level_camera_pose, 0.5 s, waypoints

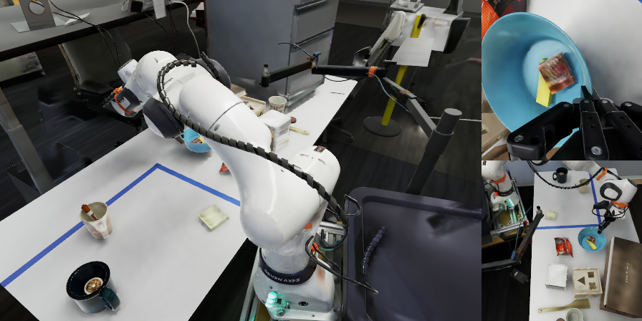R -250 691 1027, 44 90 6, -88 44 -15, 4. Camera 797, 0 63 78, 100 0 0
R437673507544590506412544485004

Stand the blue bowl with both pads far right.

R407674461545589494412546512000
